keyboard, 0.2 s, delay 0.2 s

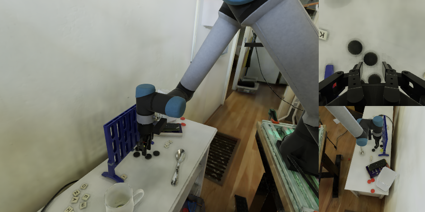R -52 479 560, 0 100 0, -37 0 -93, 37. Camera 525, 1 42 91, 100 -1 0

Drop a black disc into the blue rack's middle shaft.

-
